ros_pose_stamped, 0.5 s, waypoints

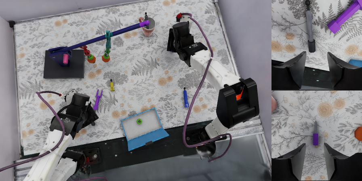R 460 -244 72, 66 -12 -75, -21 -98 -3, 37. L 177 217 61, 24 4 -97, 37 -93 5, 44. Camera 116 9 883, 18 -3 -98, -18 -98 0
right_pose: {position: {x: 0.4604, y: -0.2436, z: 0.0717}, orientation: {x: 0.929, y: -0.103, z: 0.356, w: 0.023}}
right_gripper: {position: 0.0372}
left_pose: {position: {x: 0.1768, y: 0.2170, z: 0.0608}, orientation: {x: 0.974, y: 0.191, z: 0.121, w: 0.003}}
left_gripper: {position: 0.0440}

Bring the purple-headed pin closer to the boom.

right_pose: {position: {x: 0.4620, y: -0.2432, z: 0.0620}, orientation: {x: 0.933, y: -0.104, z: 0.342, w: 0.038}}
right_gripper: {position: 0.0380}
left_pose: {position: {x: 0.1683, y: 0.2262, z: 0.0570}, orientation: {x: 0.973, y: 0.206, z: 0.099, w: -0.022}}
left_gripper: {position: 0.0441}
